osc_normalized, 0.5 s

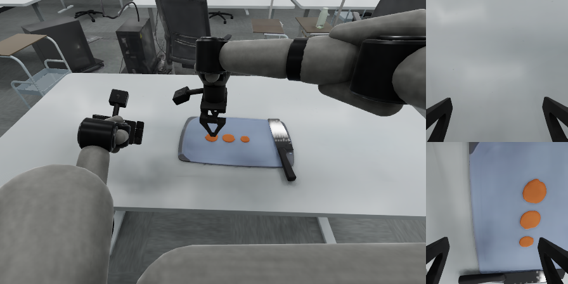R 540 50 141, 0 0 -100, 100 -9 0, 89. L 558 335 102, 76 16 -63, 1 -97 -23, 90. Base. Camera 64 60 548, 70 -1 -72, -1 -100 0

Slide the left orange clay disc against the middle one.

[0.000, 0.000, 0.000, 0.000, 0.000, 0.000, -1.00, 0.000, 0.000, 0.000, 0.000, 0.000, 0.000, -0.99, 0.147, 0.041, 0.000]
